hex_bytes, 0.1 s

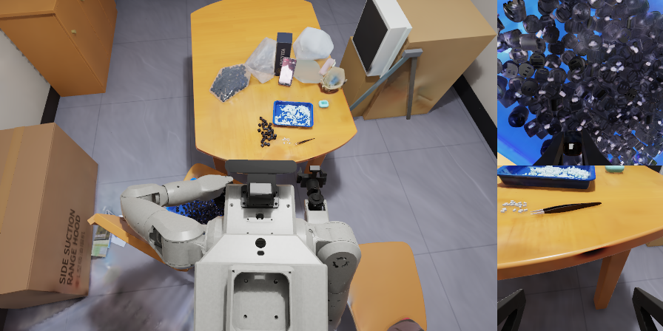R 290 1235 618, 4 33 94, 100 -3 -3, 89. L -166 1471 514, -25 95 -21, -90 -30 -31, 14. Camera 1249, -1 89 46, 100 1 0

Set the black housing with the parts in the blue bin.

8008008008008008000258017F2831800800800E69
